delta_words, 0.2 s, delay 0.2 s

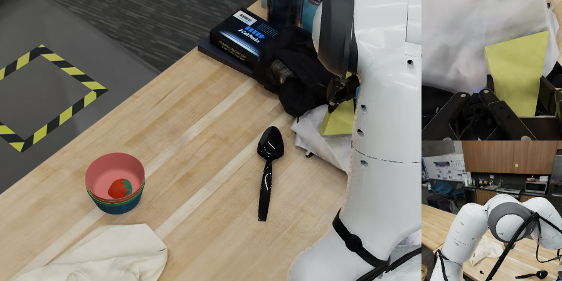R 289 1086 1020, -32 94 14, -95 -32 -1, 53. Camera 1157, 0 76 65, 100 0 0

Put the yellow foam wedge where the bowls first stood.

R left 74 up 74 near 18 tipnear 5 cw 1 tipright 2 close 40
